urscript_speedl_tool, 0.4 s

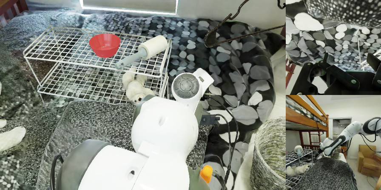R 181 703 670, 21 77 60, -98 15 15, 88. Camera 900, -1 71 70, 100 1 0

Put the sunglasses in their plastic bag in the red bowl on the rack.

speedl(in_tool([-0.008, 0.000, 0.013, 0.00, 0.00, 0.00]), a=5)
rq_move(0)
